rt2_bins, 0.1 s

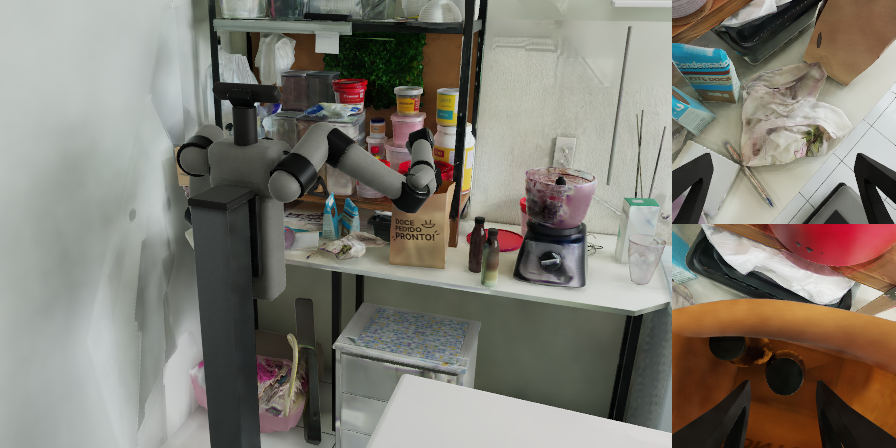R 588 -307 233, 50 26 -83, 44 -90 -2, 41. L 462 -7 243, 55 -50 -67, -68 -73 0, 89. Base. Camera -1312 -805 838, 87 36 -34, 39 -92 0

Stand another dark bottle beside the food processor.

0 131 128 120 127 127 126 141 128 128 128 128 128 128 1 128 128 128
